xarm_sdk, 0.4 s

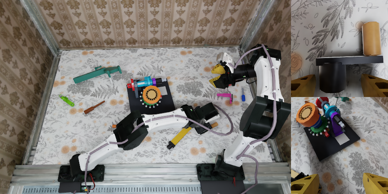R 351 -273 244, 24 78 -58, 94 -34 -6, 50. L 235 -257 19, 29 -41 -86, -90 -42 -10, 51. Camera -161 0 965, 50 2 -87, 0 -100 -2
right.set_servo_cartesian([350.6, -273.0, 243.9, -174.0, -54.5, 65.2])
right.set_gripper_position(459)
left.set_servo_cartesian([235.1, -256.9, 19.3, -173.2, -29.5, -68.1])
left.set_gripper_position(466)

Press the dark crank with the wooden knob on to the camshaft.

right.set_servo_cartesian([350.6, -272.8, 244.2, -173.9, -54.6, 65.1])
right.set_gripper_position(454)
left.set_servo_cartesian([237.7, -257.8, 20.0, -173.1, -30.0, -68.0])
left.set_gripper_position(456)
